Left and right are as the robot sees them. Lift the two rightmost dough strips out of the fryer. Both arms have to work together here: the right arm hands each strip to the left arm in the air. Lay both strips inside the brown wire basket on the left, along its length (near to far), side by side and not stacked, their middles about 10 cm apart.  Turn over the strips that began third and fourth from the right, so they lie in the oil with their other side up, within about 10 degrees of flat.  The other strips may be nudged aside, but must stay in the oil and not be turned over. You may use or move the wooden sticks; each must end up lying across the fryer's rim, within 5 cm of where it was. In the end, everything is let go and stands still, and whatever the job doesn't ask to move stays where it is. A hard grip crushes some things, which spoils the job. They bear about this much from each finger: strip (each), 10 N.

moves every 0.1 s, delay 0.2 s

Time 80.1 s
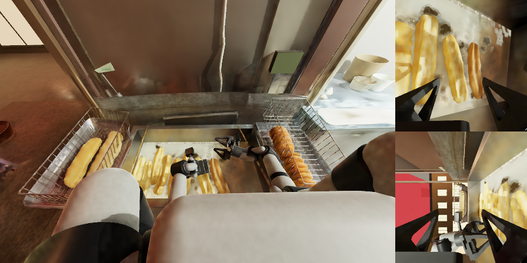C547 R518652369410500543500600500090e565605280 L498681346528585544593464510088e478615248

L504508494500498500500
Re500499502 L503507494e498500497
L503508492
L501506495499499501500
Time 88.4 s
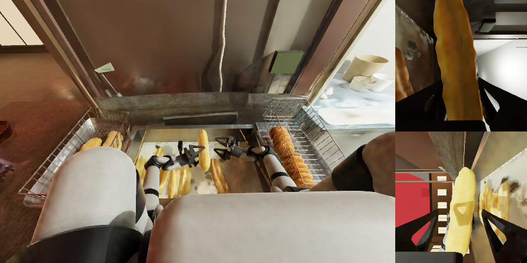C547 R518653369410500543500600500090e565605280 L505652358590500543500400500068e460610267

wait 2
R498501502496499500500
R495502503493499500500
R492499506491499501500
R492496508492499501500
R486496506495499501500
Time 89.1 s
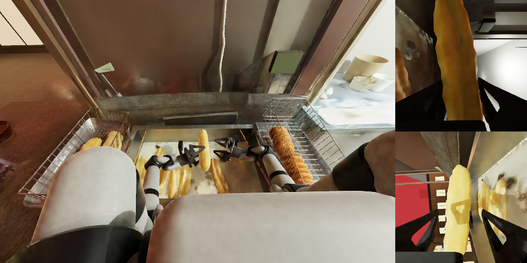C547 R517655368409504541501600492090e565604282 L505652358590500543500400500068e460610267

R481496505
R478497502
R481498501
R484500500
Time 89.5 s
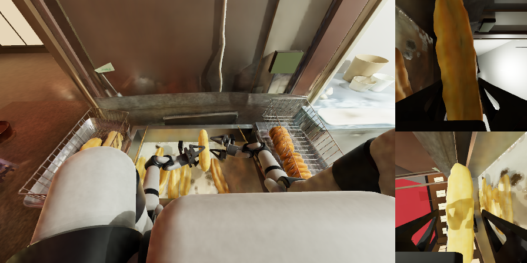C547 R512654370408506540501599486090e562602286 L505652358591500543500400500068e460610267

R490499501
R491497502
R491498501
R490499501
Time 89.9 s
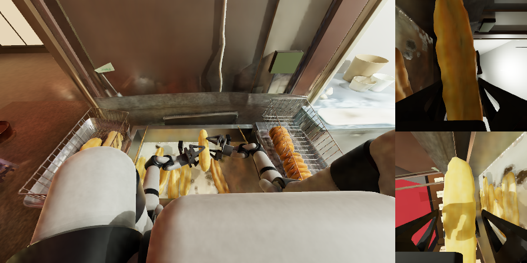C547 R506654370409506540500599485090e558603285 L505652358591500543500400500068e460610267

R490499500
R490499501
R491500500
R494499500501500500495
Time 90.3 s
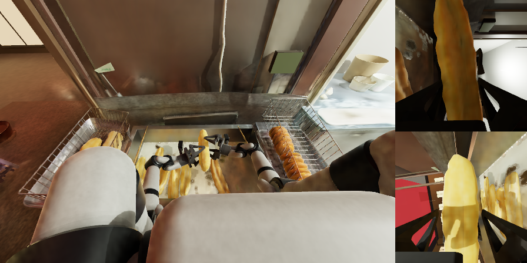C547 R504654371409506540500599486090e557603285 L505652358591500543500400500068e460610267

R497500500501500500495
R498501499500500500495
R499499500500500500495
R499499500500500500495
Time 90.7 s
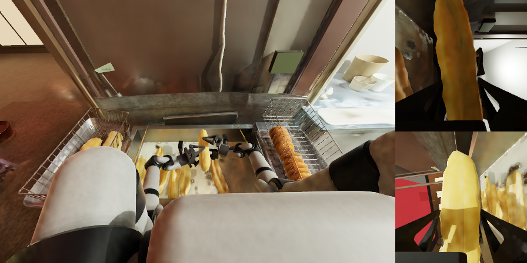C547 R502654371409506540500599486084e556603285 L505652358591500543500400500068e460610267

R499500500500500500495
R499500500500500500495
R500499500500500500495
R500499500500500500495
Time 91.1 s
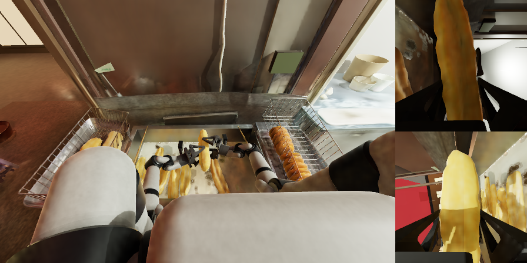C547 R502654371409506540500599486078e556603285 L505652358591500543500400500068e460610267

R500500500500500500495
R499500500500500500495
R499500500500500500495
R500500500500500500495
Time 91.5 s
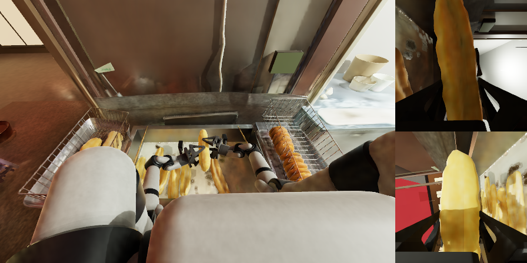C547 R502654371409506540500599486070e555603285 L505652358591500543500400500068e460610267

R500500500500500500495
R499500500500500501495
R500500500500500501509
hold
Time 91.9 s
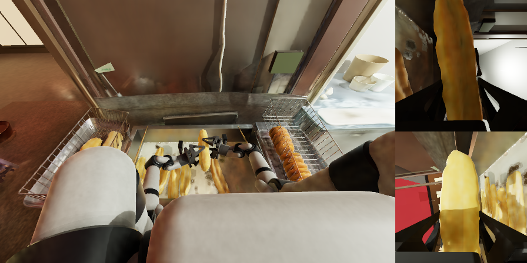C547 R501654371409506540500599486068e555603285 L505652358591500543500400500068e460610267

hold
hold
L499501499500500500522
L500501499500500500522
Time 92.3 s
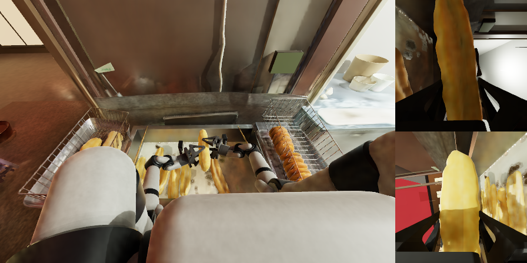C547 R501654371409505540500599486068e555603285 L505652358591500543500400500068e460610267

L500501500500500500513
hold
hold
hold
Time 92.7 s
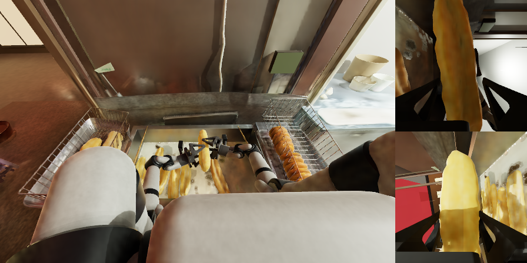C547 R501654370409505540500599486068e556603285 L505652357591500542500400500088e460610267

hold
R512500500 L487500495
R525501499 L474500490
R525505497501499493500 L469501503
R519508497501499488500 L470501520
R511507497502498488500 L475498530
